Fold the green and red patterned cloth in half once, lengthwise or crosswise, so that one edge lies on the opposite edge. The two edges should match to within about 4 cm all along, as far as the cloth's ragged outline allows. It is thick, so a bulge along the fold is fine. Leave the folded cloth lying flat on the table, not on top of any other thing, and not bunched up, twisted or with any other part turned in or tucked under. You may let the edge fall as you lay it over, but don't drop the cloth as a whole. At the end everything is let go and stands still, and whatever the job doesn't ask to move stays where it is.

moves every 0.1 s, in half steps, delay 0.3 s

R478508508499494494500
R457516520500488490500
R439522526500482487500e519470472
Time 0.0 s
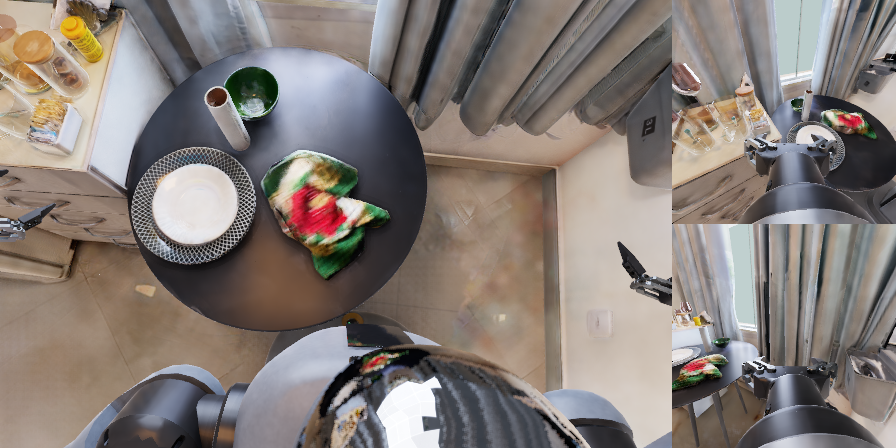C576 R628667287469527591595499533103e591683163 L377666303543556570584505445104e390641175

R435522525500482487500e527462465
R430528521497480488500
R432526523498480486500
R433524524500480484500
R432522523500478484500e531482496
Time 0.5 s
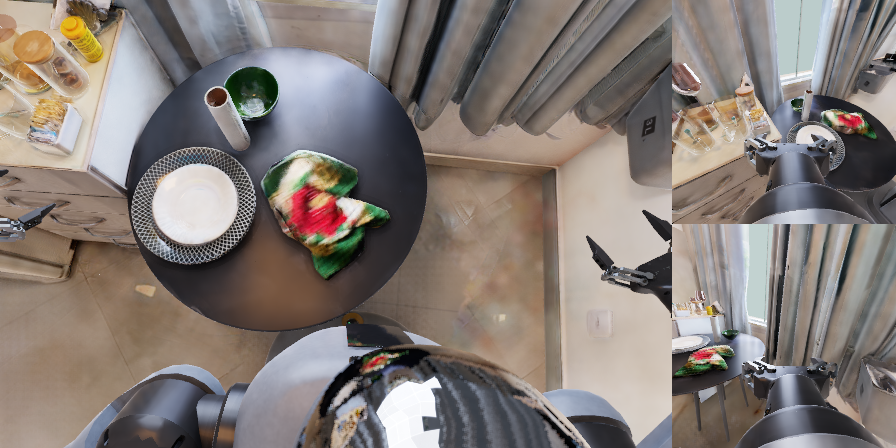C576 R614673292459531586588489546103e595679160 L377666303543556570584505445104e390641175

R431522520500478484500e538478497
R431526517500478484500
R434524517500480487500
R435522515501480486489
R432522515501478483489
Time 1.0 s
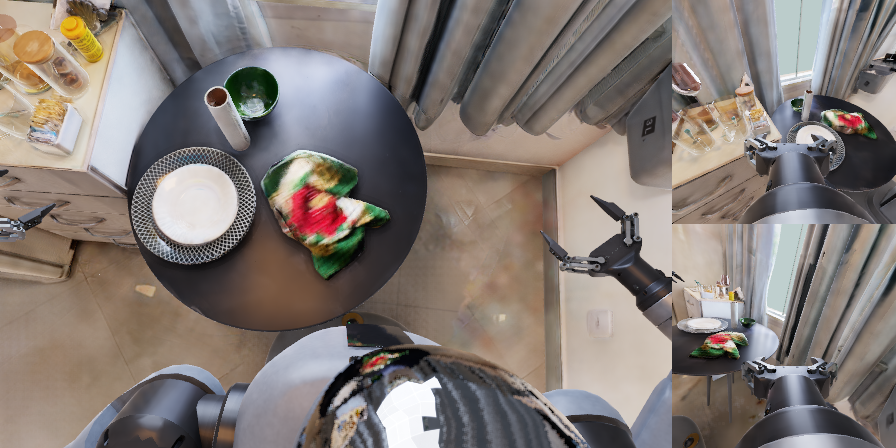C576 R599680297450538578577478560103e601677161 L377666303543556570584505445104e390641175

R439518513500480484492
R439518510501478486490
R434524509500476484492
R443520508500480487494
R442518506501480486491
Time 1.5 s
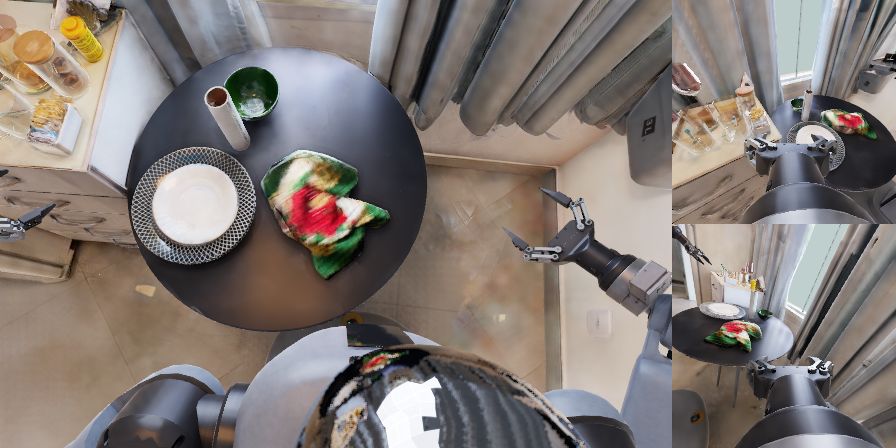C576 R583686300442546568561469573092e609675165 L377666303543556570584505445104e390641175

R435524505501478483493
R444516504501480486495
R446518501501480486491
R439524500501476483492
R448516498500480487494
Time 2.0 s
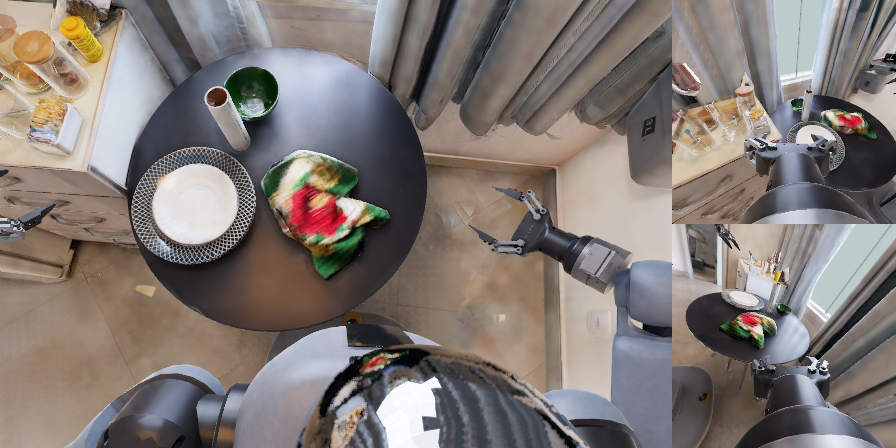C576 R568693302438555555540462583079e619673174 L377666303543556570584505445104e390641175

R451516497500482487491
R441524494499476482493
R452516493500480487495
R453516491501480486491
R444526487499476482492
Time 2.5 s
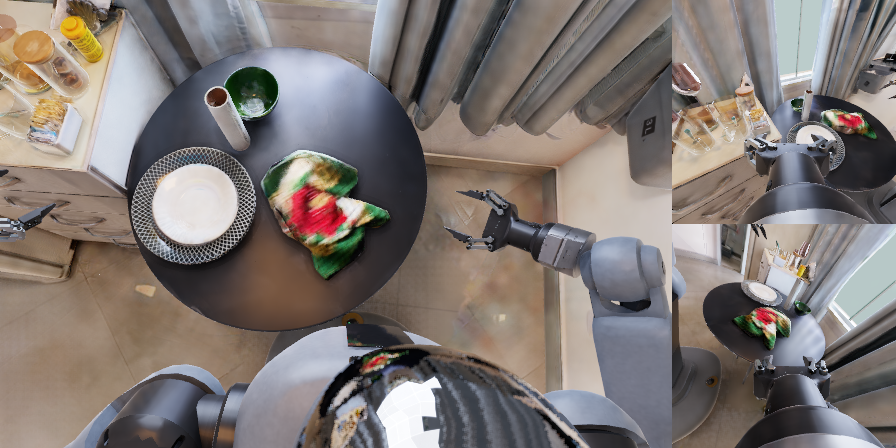C576 R555699301437564544520458589068e627671184 L377666303543556570584505445104e390641175

R457512490500482487494
R459514488500482487491
R445524483500474480492
R459514488500482487495
R461512485501482488491
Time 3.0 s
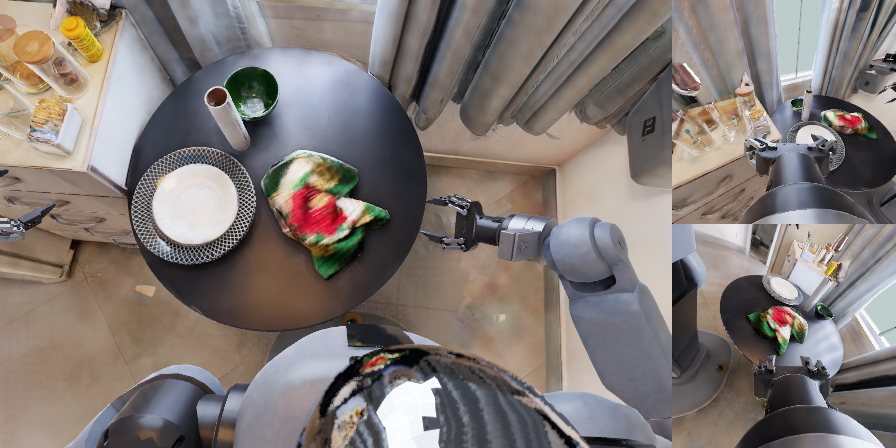C576 R543706298440574531496458591056e633670199 L377666303543556570584505445104e390641175

R450524476499474482492
R461512482499482489495e506498558
R462510483501482488493e506492558
R457524471500474480494
R441522462500470480495
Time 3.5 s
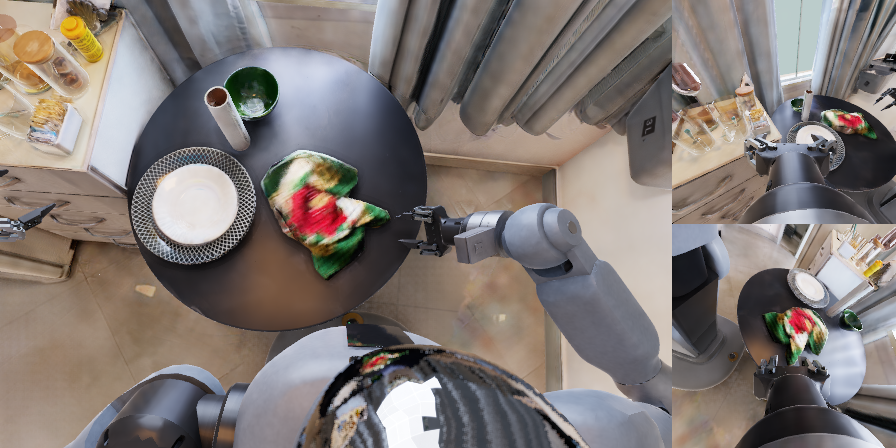C576 R533710293444580522477460589046e632673214 L377666303543556570584505445104e390641175

R447520464500472480500
R466512476500482487500e498486564
R473508479500486490500e507474559
R483514479501486488500
R476512476500484490500
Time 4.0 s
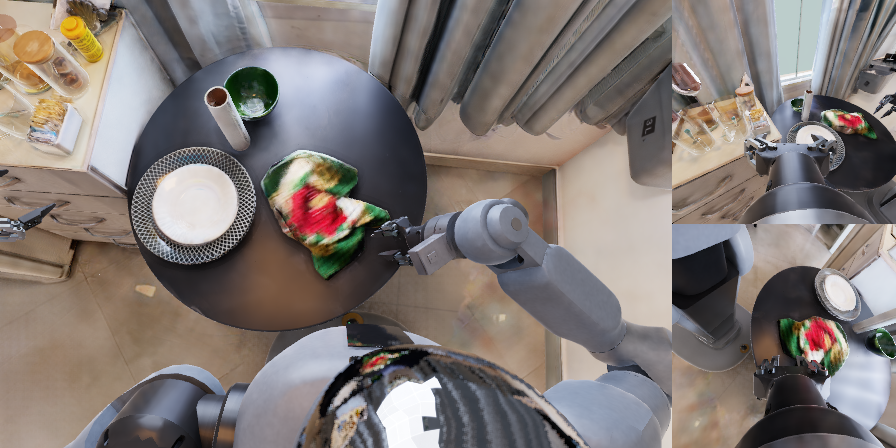C576 R522715285454588510452466581041e629674231 L377666303543556570584505445104e390641175

R480510480499488492500e493484551
R487506490499494494500e506472545
R497506495502494494500
R493506492501494496500
R492504491498494496500
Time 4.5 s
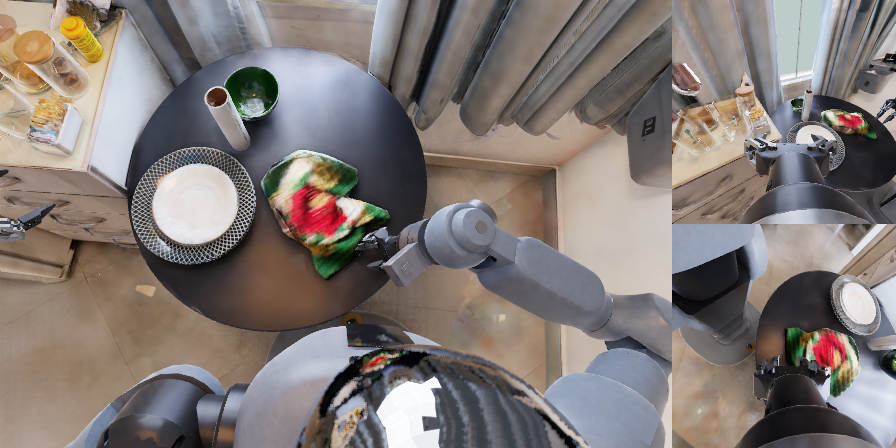C576 R518718280461592506441470575041e628671242 L377666303543556570584505445104e390641175

R495504493501496496500e503474535
R494504495501496496500e507466536
R498502493501496496500
R494502495500496497500
R497502495
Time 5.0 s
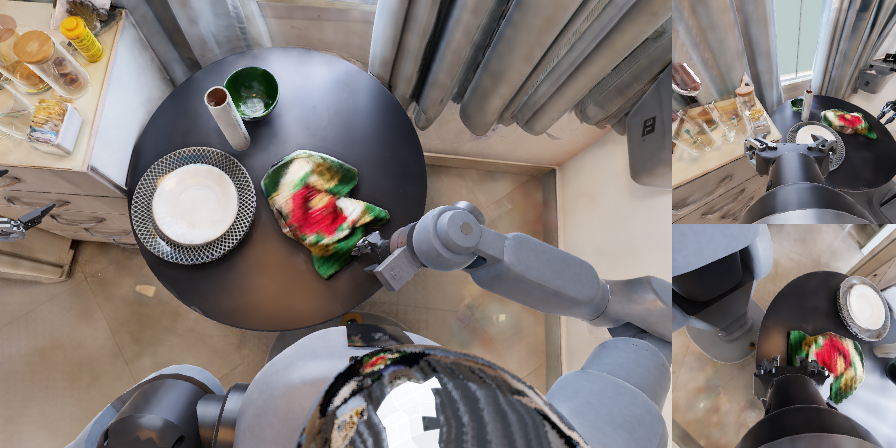C576 R516720278465593504436473572041e627667249 L377666303543556570584505445104e390641175

Re504482518
Re506480515
R505502504
hold
hold
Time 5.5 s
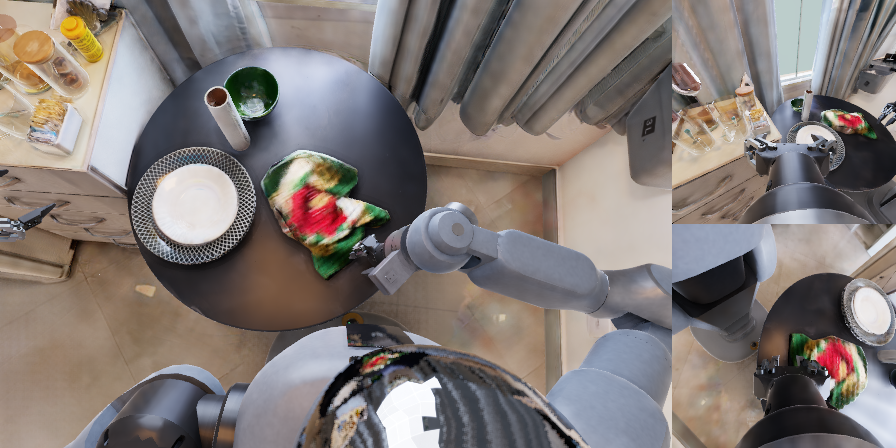C576 R515720277465594503435473571041e627665252 L377666303543556570584505445104e390641175

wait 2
R500504503
R501508506501498498500
R501510506
R499506504e505480514
R499506504e506478515
R504508508
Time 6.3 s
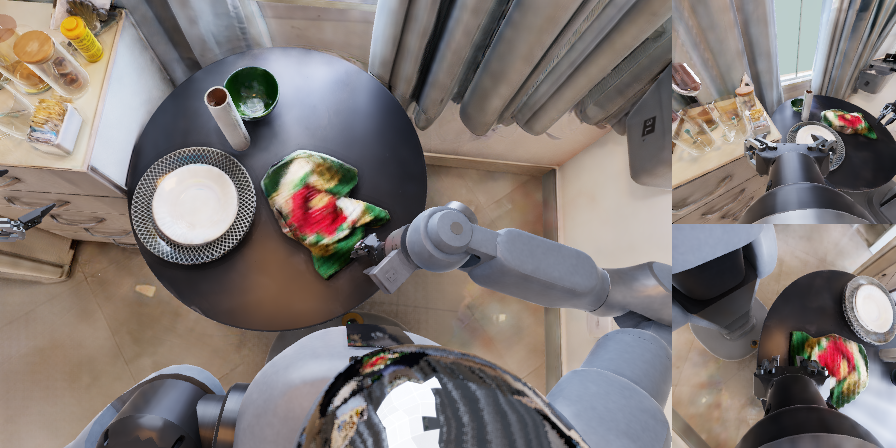C576 R516721277466594503434474571041e628663253 L377666303543556570584505445104e390641175

R502510504500498500500
R500506503
R500508503
R499510502e501486511
R499512502498498499500e502486514
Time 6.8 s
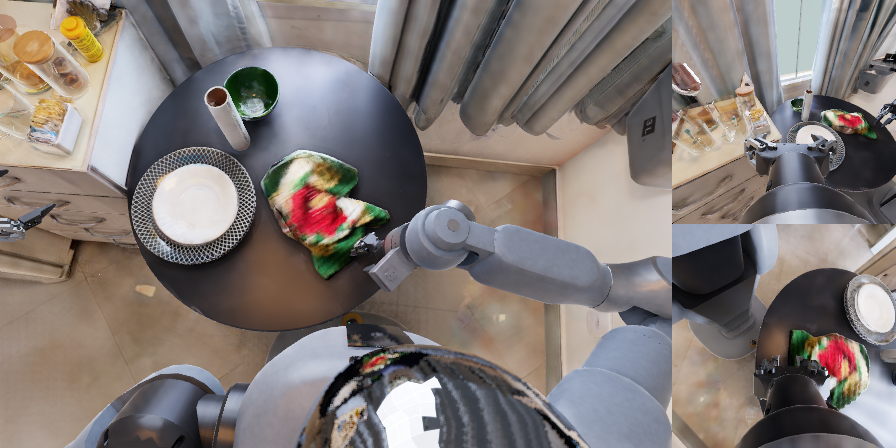C576 R516723279466594503434473570041e628661255 L377666303543556570584505445104e390641175

R501506506
R498506503
R497508500
R498510503
R497508500
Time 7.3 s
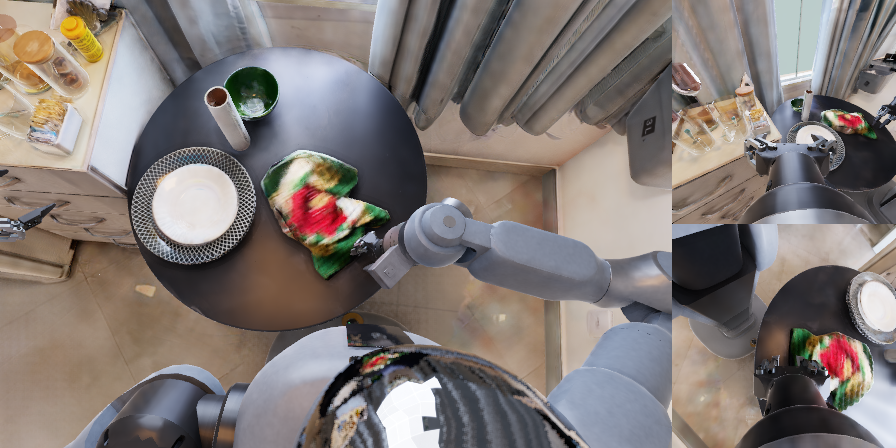C576 R516725279467594502433474570041e628660256 L377666303543556570584505445104e390641175

R497508500
R494508501e499492507
R496510502e499492507
R498508503
R498508503
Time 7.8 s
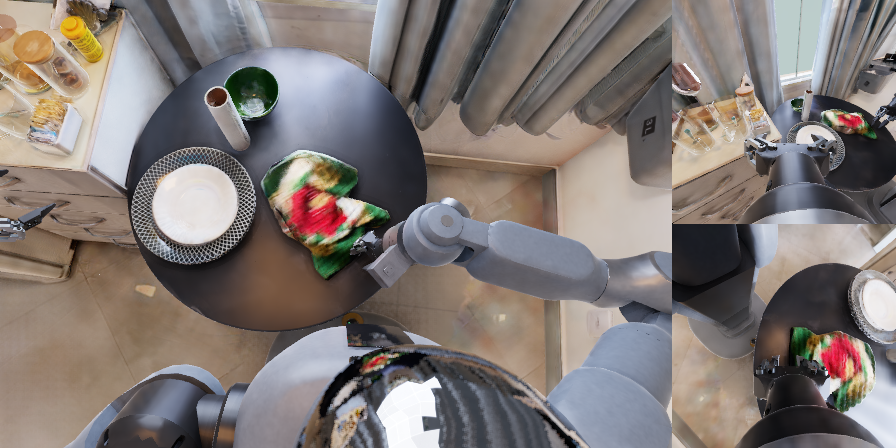C576 R516727279466594502433474570041e628660256 L377666303543556570584505445104e390641175

R496508502
R496510502
R497510500
R500500500
R500500500
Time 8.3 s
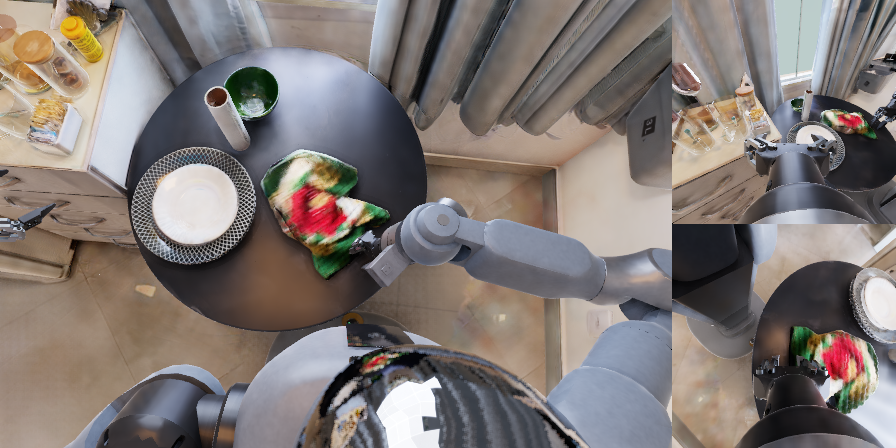C576 R515729281466594503433474570041e628660257 L377666303543556570584505445104e390641175

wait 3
R493494502
R486488505
R489490504500500503460
R495494503500500503460
R500500500502500501471
